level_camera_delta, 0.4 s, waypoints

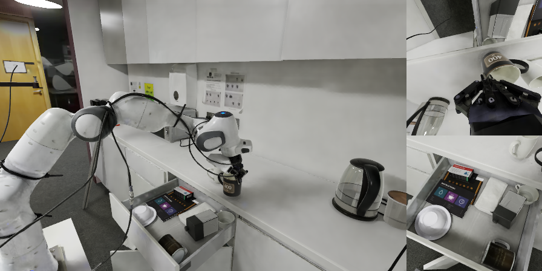R 174 472 807, 27 95 17, -56 1 83, 6. Camera 578, 1 30 95, 100 -2 0

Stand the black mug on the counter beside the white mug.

R530503517500504501494
